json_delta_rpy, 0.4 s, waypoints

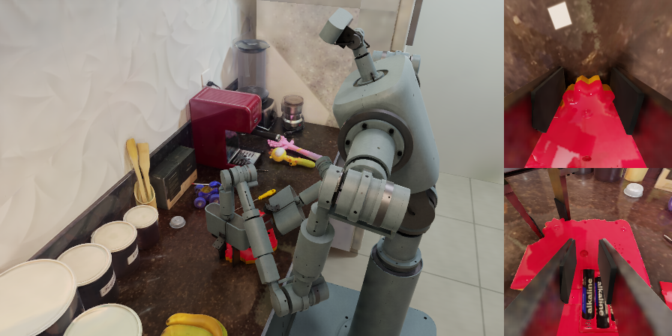R 319 122 59, 71 40 -58, 50 -86 1, 23. L 360 220 14, 0 1 -100, 96 -30 0, 47. Camera -27 995 948, 31 -77 -56, -93 -37 0

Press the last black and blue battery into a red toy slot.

{"right": {"position": {"x": 7.9, "y": 4.2, "z": 10.6}, "rotation": {"roll": -3.1, "pitch": 6.4, "yaw": -0.4}, "grip": 0.27}, "left": {"position": {"x": -0.1, "y": -3.0, "z": 1.3}, "rotation": {"roll": -0.3, "pitch": 0.1, "yaw": 0.1}, "grip": 0.03}}
